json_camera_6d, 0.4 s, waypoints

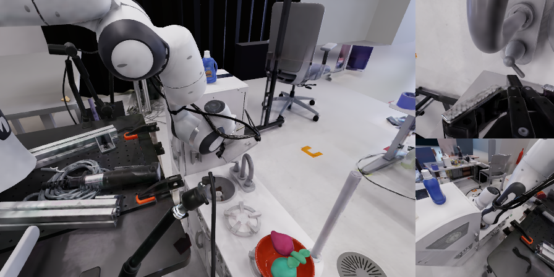R 111 78 986, 27 53 81, -83 55 -9, 0. Camera 701, 0 -83 -55
{"arm": {"position": [0.111, 0.078, 0.986], "rotation": [0.493, 0.643, -0.586, -0.828, 0.555, -0.087], "gripper": 0.000}}

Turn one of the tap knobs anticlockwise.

{"arm": {"position": [0.113, 0.079, 0.989], "rotation": [0.491, 0.648, -0.583, -0.826, 0.559, -0.075], "gripper": 0.000}}
